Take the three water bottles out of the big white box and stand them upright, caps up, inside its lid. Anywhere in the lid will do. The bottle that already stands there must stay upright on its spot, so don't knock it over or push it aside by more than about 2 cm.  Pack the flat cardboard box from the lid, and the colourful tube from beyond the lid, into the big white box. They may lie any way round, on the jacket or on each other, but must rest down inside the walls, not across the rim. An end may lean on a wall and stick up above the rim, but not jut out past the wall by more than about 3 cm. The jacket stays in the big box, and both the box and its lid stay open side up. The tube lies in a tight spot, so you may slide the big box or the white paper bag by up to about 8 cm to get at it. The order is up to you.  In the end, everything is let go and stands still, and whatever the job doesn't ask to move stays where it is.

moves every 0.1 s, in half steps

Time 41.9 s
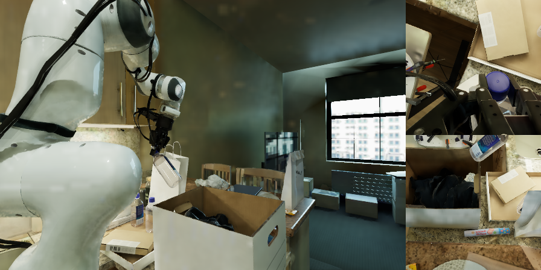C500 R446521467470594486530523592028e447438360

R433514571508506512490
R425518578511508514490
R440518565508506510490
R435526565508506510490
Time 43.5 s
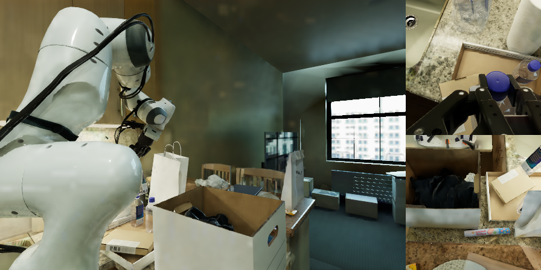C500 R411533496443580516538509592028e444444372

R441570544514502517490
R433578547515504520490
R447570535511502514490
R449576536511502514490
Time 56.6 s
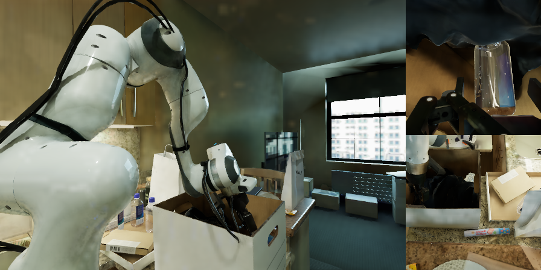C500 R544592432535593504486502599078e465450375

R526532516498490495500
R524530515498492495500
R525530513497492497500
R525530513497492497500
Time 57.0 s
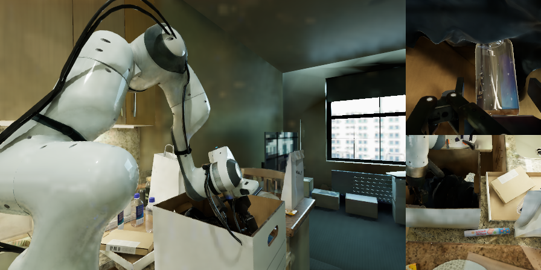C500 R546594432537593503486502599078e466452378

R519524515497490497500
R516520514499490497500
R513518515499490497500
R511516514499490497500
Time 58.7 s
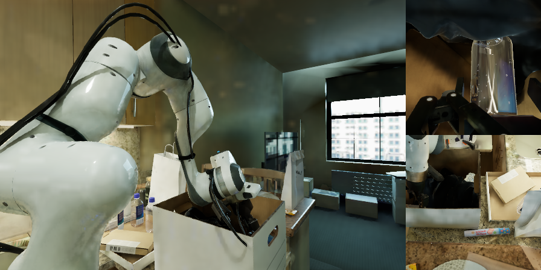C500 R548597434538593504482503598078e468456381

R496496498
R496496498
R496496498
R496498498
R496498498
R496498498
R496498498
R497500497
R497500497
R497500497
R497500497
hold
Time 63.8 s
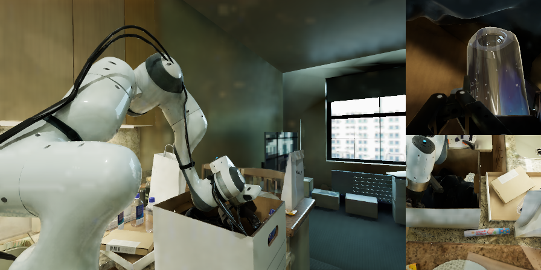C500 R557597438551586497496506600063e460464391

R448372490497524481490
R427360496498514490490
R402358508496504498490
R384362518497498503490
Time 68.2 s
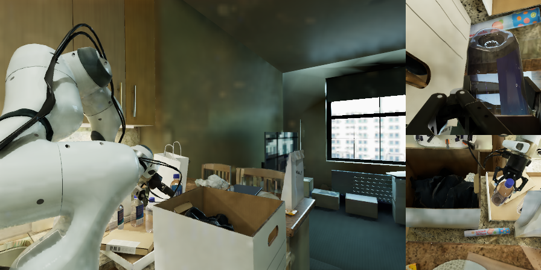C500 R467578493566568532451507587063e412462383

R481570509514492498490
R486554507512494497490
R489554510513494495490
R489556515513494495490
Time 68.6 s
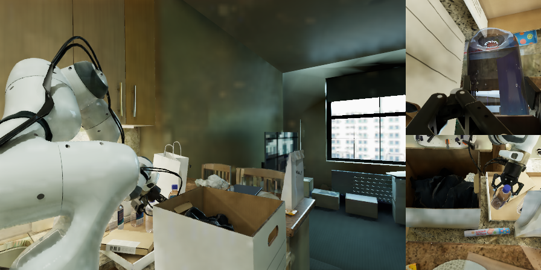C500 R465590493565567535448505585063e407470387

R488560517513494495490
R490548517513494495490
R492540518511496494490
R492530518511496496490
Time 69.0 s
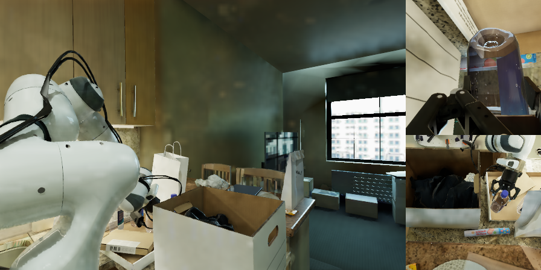C500 R464602493565566538447504584063e403479391

R493522516511496496490
R493516516510498498490
R494510513510498498490
R494504513510498498490
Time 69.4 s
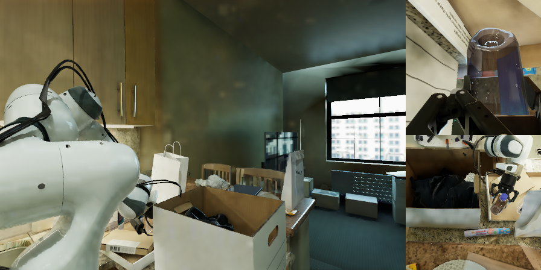C500 R464608494565565539446503584063e401486393

R492500512510498498490
R492496512509498500490
R492492512509498500490
R492492512507498499490
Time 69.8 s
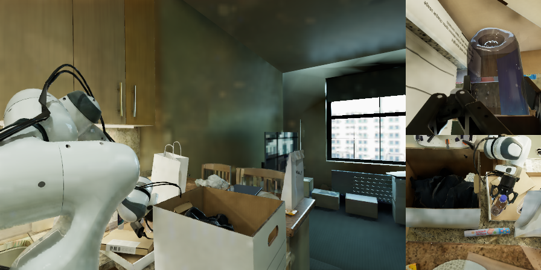C500 R464611494565565540446503584063e400488393

R491494509507498499490
R492494507507498499490
R490494507507498499490
R490494507506498501490
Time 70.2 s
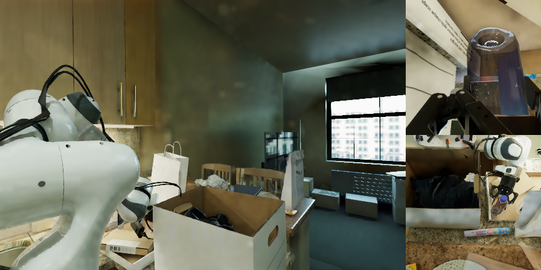C500 R464611495565564540446503584063e400489393

R491494505506498501490
R491494505506498501490
R491494505506498501490
R491494505506498501490
R489494504506498501490
R495496502504500502522
R498500499500500500522
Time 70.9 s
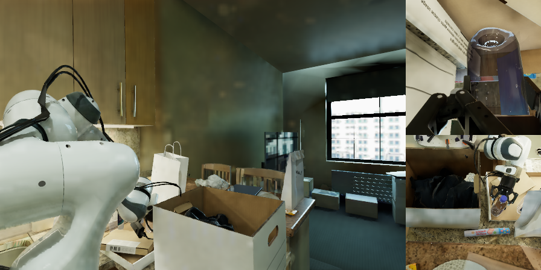C500 R464611495565564540446503584063e400489393

R500502500500500500522
R499498502500500500516
R498490505502500501507
R496484509
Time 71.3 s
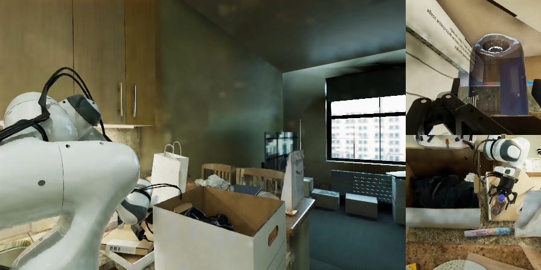C500 R465613494566564540446504584085e400491394

R494482508
R494482508
R496484505
R497484501
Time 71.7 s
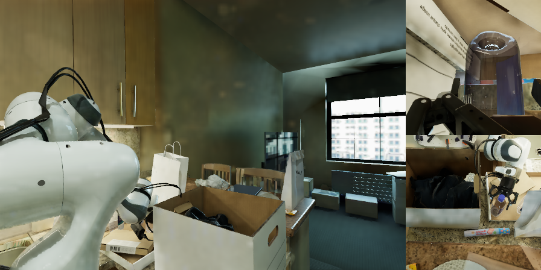C500 R465612495565564540445503584085e400490394

R499488497
R500490496
R501494494
R500500491
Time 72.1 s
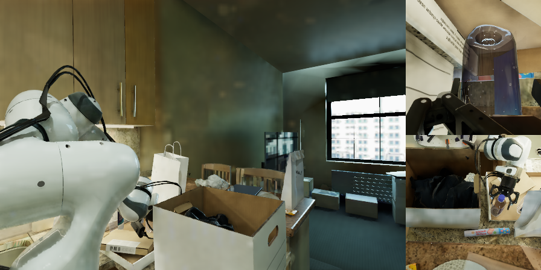C500 R464611496565564541445502584085e401489394

R500502491
R500502491
R501500494
hold
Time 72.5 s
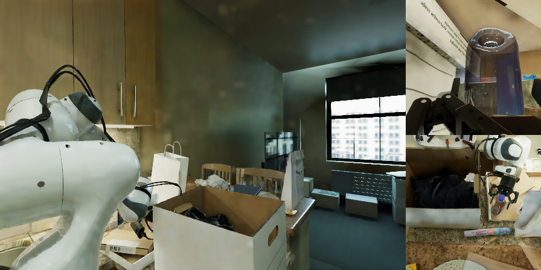C500 R464611495565564540446502584085e401489394

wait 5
R497496497
R496490494
R495484491
R493480490
R492466488
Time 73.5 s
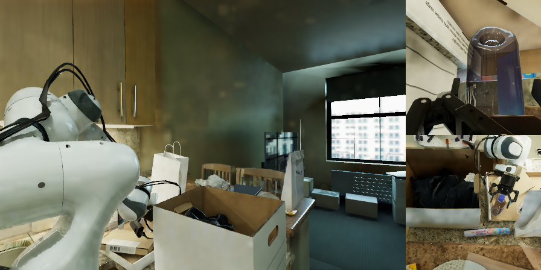C500 R464610494565565540446502584085e400487393

R489456486
R477434483496496500500
R468414479488494501500
R455404478475490502500
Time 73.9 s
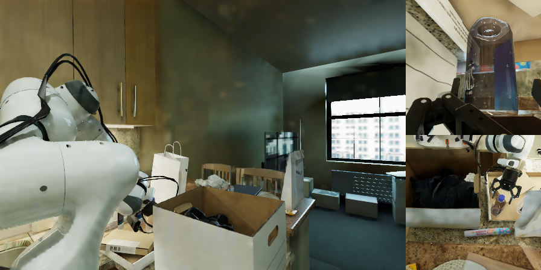C500 R460602492565565540445504583085e401479389

R444400477465488504500
R437416478456488509500
R436434482450486513500
R439452490450482515493
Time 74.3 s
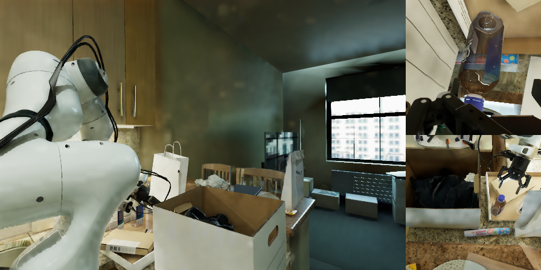C500 R450589490562572531440518578084e410465384

R442466498450480513493
R440480510453474512481
R438490516455470513487
R435504523460466515474
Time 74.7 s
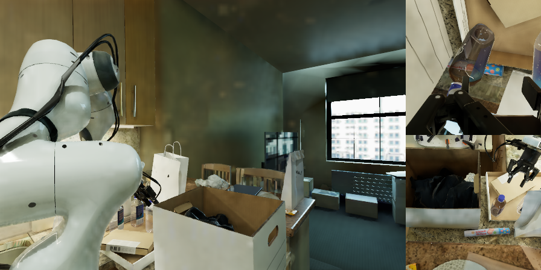C500 R440583490554581521429531564065e417459383

R435510528465464515484
R437518533468462516471
R439524534470460517480
R440532536474458519475
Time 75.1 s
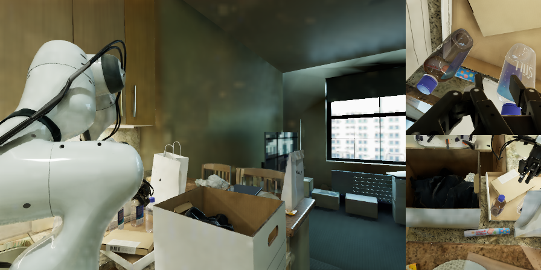C500 R429582494545587519416533543037e420459385

R441538539477456518484
R444546541480456520473
R444554545484454521481
R445564548487454523480
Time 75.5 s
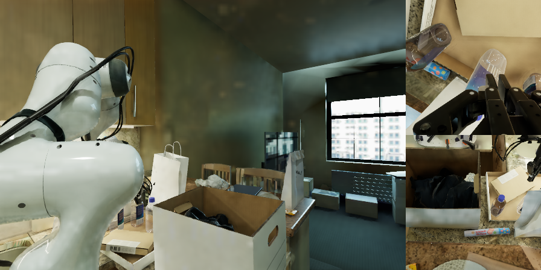C500 R420582497534592519407530520010e424460387

R449572549491454525489
R452580548493454525491
R453586547497454527500
R455600546497456527500
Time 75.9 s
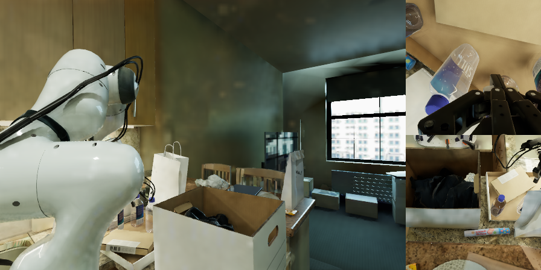C500 R412588501519596522402521496000e428464391

R461610542499460526500
R473602536499468522500
R483600532502480516500
R490592526501488512500
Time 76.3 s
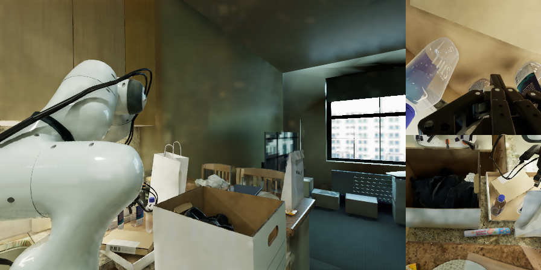C500 R408597504509597523403513481000e431469396

R494584524502492510500
R495578520500494509500
R498570519500496509500
R501566518500498509500
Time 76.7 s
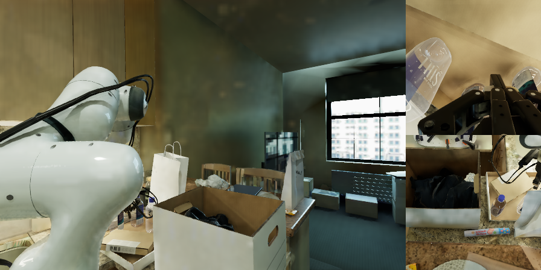C500 R406604505506597523403512477000e431474399

R503562517501498507500
R503560517501500507500
R504560515501500507500
R504560515501500507500
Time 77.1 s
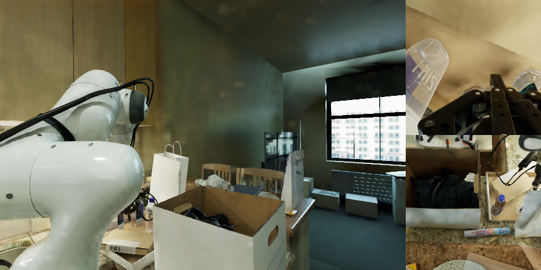C500 R406606505505597523404511476000e431476400

R504554515501500507500
R505550513501500507500
R505544513501500507500
R506542511501500507500
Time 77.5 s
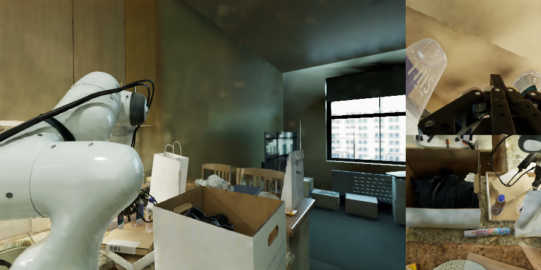C500 R406608505505597523404511475000e431477401

R508542512501500507500
R508542510502502505500
R507540508
R506530507
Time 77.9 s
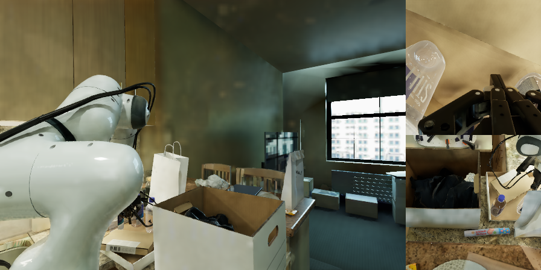C500 R406612506502597524403508476000e432480402

R504514506
R502500505
R501492503
R500492500
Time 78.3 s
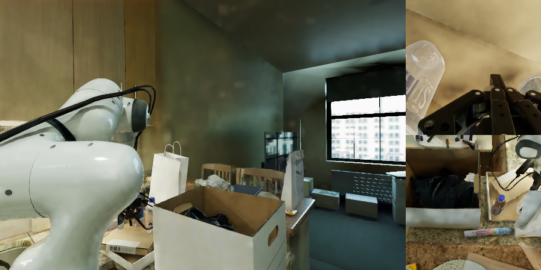C500 R407614508502597524403508476000e432482403

R500494496
R501496494
R500496491
R501496492
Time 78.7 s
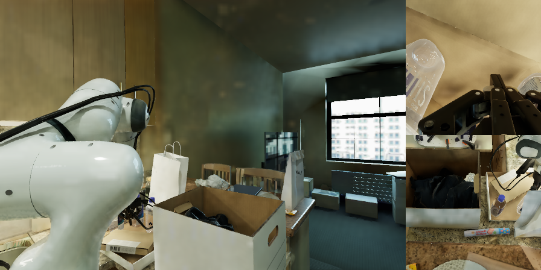C500 R406613508502597525403508476000e431482403

R501496492
R503496493
R503496493
R503496493
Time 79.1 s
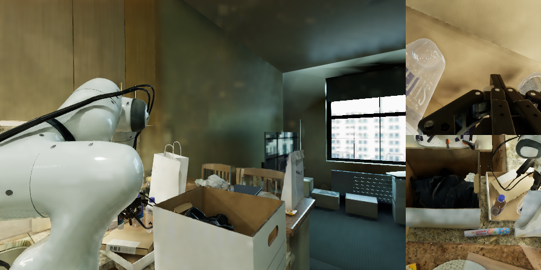C500 R406613508503597525403509476000e431481403

R501498492
R501498494
R500500496
hold
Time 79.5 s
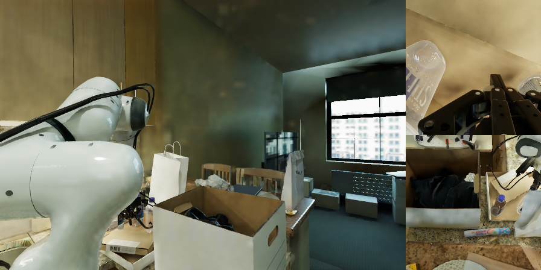C500 R407613507503597524403509476000e431481402

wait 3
R498520499
R497540497
R497548497
R497554501
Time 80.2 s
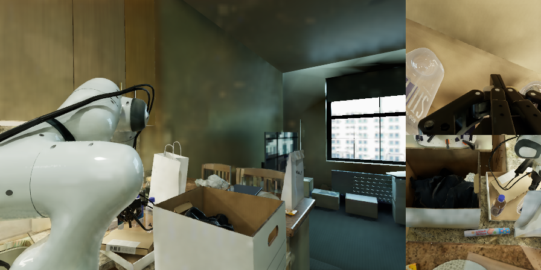C500 R407616505503597522403509476000e431482403

R497548507
R495540515
R491532520508500501500
R488528521508498501500
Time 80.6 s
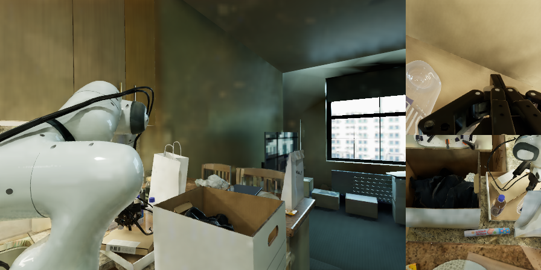C500 R407620503504598521403509476000e430484404

R483522514508498501500
R481520507507498503500
R478516499507500503500
R476514489505500502500
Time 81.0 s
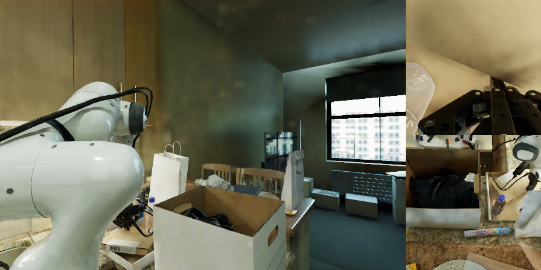C500 R405622502503598522403509476000e429484404

R477512487506500501500
R480510486506500501500
R482506487506498501500
R486502487
